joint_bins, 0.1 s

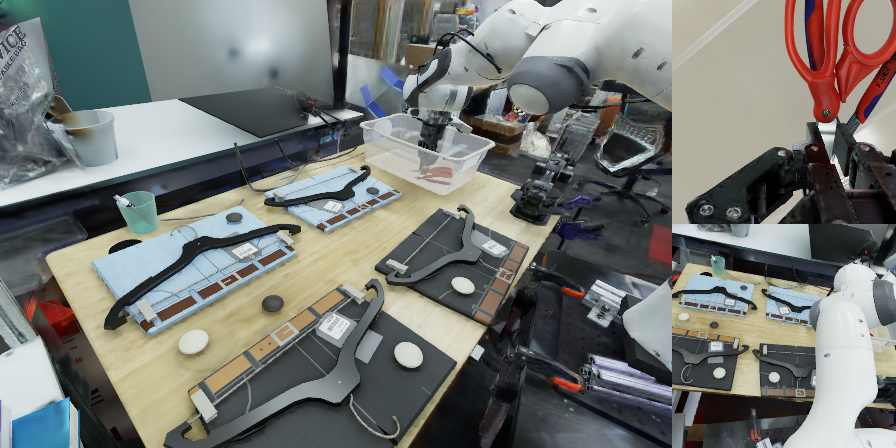R joints -4 70 -49 -73 55 119 -102, 593 -432 33, 0 0 -100, -64 77 0, 16. Camera 308 608 481, 42 -71 -56, -83 -55 7

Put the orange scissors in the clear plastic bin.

128 128 128 128 128 128 128 13
